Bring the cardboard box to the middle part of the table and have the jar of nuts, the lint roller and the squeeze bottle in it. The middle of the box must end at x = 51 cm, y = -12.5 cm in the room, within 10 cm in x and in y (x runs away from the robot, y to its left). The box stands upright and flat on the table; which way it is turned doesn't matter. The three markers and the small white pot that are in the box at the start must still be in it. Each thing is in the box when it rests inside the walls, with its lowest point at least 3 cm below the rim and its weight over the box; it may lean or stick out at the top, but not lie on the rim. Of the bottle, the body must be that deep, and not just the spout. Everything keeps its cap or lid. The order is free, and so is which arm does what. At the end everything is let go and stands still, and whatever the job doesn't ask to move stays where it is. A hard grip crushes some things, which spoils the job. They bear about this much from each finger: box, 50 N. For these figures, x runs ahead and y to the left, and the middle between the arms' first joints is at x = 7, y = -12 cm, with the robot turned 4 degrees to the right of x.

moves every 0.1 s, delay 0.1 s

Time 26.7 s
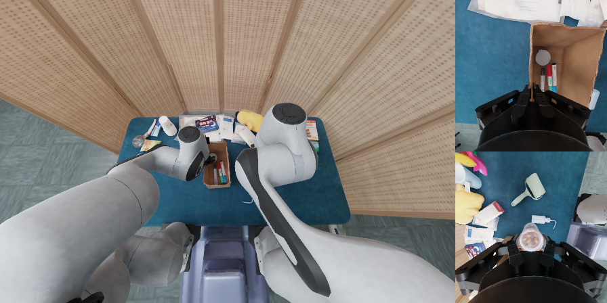C568 R529650294500600500512500401053e557556182 L467687301501600500600499510004e438552214

L502504498
L502504498
L502504498
L502504498500498501526
L502504498500498501526
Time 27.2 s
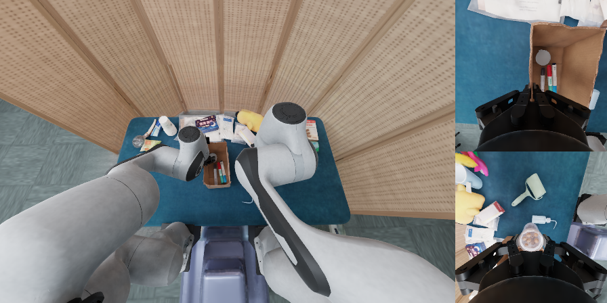C568 R529650294500600500512500401053e557556182 L467687301501600500600499510006e438552214

L502504498500498501524
L500502498500498501514
L499500498500499501505
L499498499
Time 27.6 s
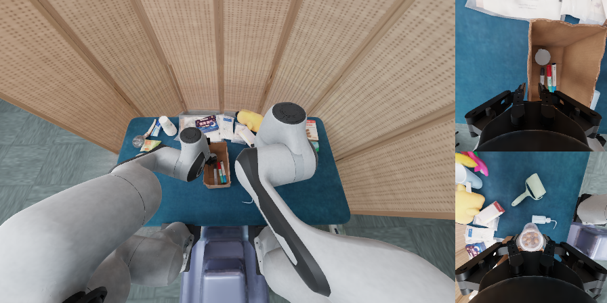C568 R529650294500600500512500401053e557556182 L468689301501600500599499511030e438552216

L499498499
L498498499
L498498500
L498498500
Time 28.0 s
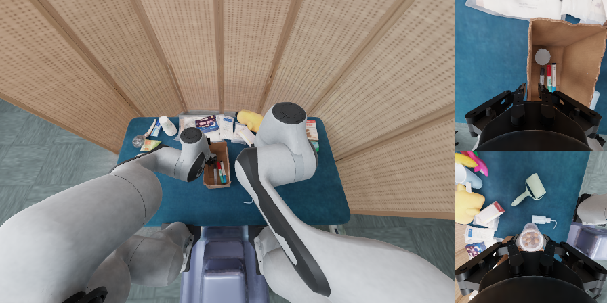C568 R529650294500600500512500401053e557556182 L468689301501600500599499511030e438552216

L498498500
L498498500
L498483500
L498469499
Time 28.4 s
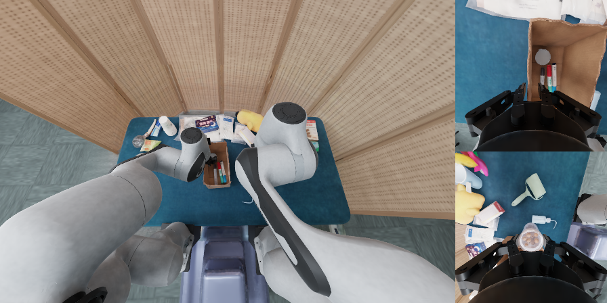C568 R529650294500600500512500401053e557556182 L468688301500600500599500511030e438552214

L493456498
L489448498
L485446498
L488458497
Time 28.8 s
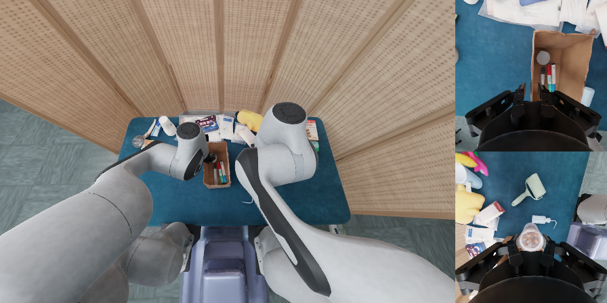C568 R529650294500600500512500401053e557556182 L466678301499600501599501512030e436552206

R491500500 L479468496499502499540
R482500499499500499490 L470476494498502499540
R473500499498501499490 L460479494498502499540
R474500500 L464484495498503499540
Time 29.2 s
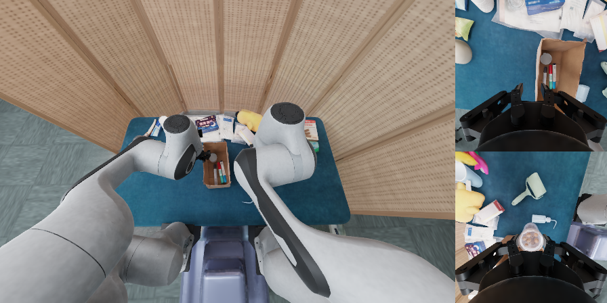C568 R527650294500600500513500401053e557556182 L461668300499600501599501514047e434553196

R466500499497502499490 L461486494499503499533
R458500499495503500490 L459487492499503499524
R450500497494503500490 L455486491499503499514
R455500497494503501490 L461488491499503499505
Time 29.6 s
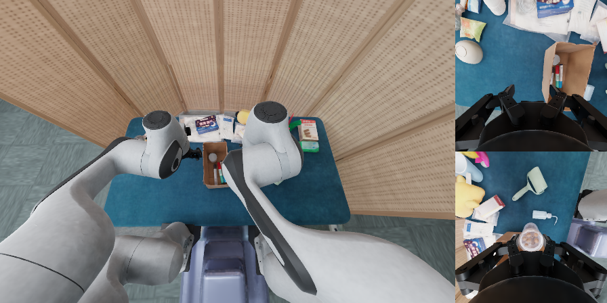C568 R519650294501600499514499401053e556554186 L449664299499600501599501514082e433554190

R454499495493503500490 L460487491499504499500
R453499495493503500490 L459487491499504499500
R449498494492504500490 L455486490499504499500
R455498494493504501490 L463489492499503499500
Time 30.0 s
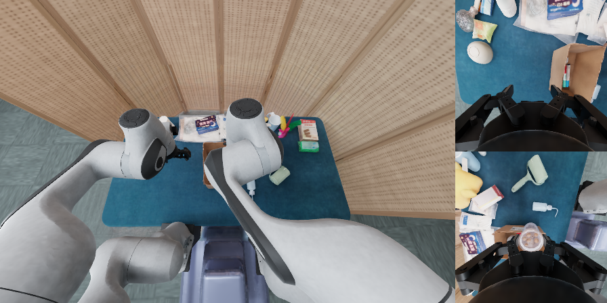C568 R507650294502600496514496401053e554553192 L438660298499600501599501514085e432556185

R455504494493503501490 L462488491499503499500
R456510494492503501490 L460488491499503499500
R453514493492503500490 L455486491499504499500
R460513493492504500490 L463488492499504499500
